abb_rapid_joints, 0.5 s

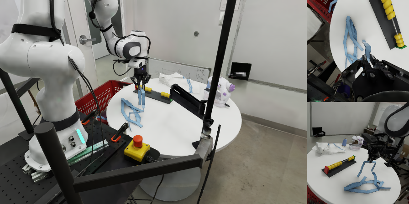R joints 24 29 -19 -131 20 158 114, 527 24 162, 2 -1 -100, 82 -57 2, 19. Camera -259 -560 687, 71 45 -54, 53 -85 0
MoveAbsJ [24.2,28.6,-19.1,-130.8,20.0,157.7,114.0], vmax, fine, tool0;
g_MoveTo 19.1;

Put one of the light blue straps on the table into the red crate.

MoveAbsJ [30.6,1.2,-28.3,-137.3,-0.9,138.5,118.7], vmax, fine, tool0;
g_MoveTo 0.0;
